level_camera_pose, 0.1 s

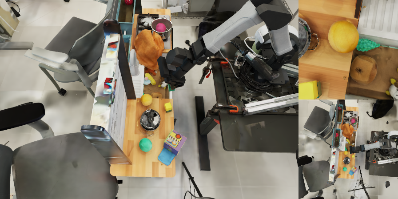R 114 799 479, -49 87 -10, -16 2 99, 26. Camera 1033, 0 89 45, 100 0 0
R528700370451587490484502599026

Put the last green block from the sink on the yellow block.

R534697358452586485472501596014
